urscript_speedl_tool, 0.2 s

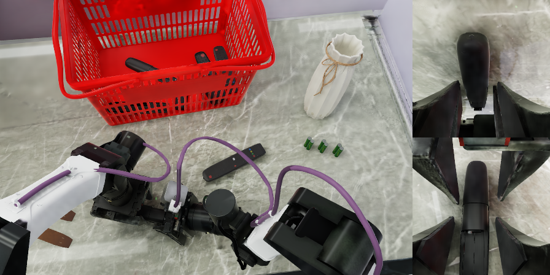R -107 852 225, -94 27 22, 23 0 97, 54. L -147 843 237, 0 100 1, 23 -1 97, 54. Camera 870, 0 90 44, 100 0 0

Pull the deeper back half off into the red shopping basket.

speedl(in_tool([-0.001, -0.001, -0.002, 0.00, 0.00, 0.00]), a=5) # right
rq_move(106) # right
speedl(in_tool([-0.002, 0.004, -0.001, 0.00, 0.00, 0.00]), a=5) # left
rq_move(108) # left
